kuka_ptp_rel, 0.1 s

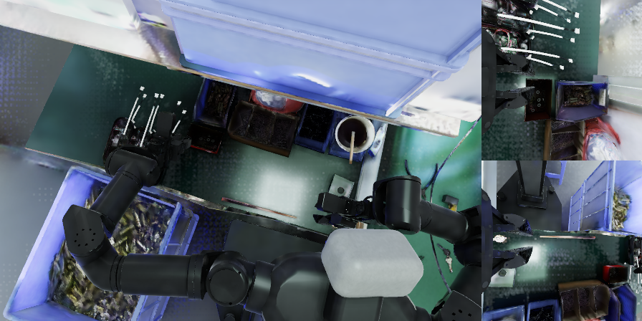R joints -57 -33 64 -137 -78 89 -8, 236 15 172, -1 40 -91, 100 3 0, 23. L joints 76 75 51 -106 86 29 3, 370 513 101, 55 -8 -83, -3 -100 7, 23. Camera 77 228 1367, 21 5 -98, 27 -96 0

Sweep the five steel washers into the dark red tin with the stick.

R: GRIP(26.4)
L: PTP_REL {A1 0.11, A2 -0.54, A3 0.68, A4 -0.45, A5 0.02, A6 0.35, A7 0.01}
L: GRIP(24.3)
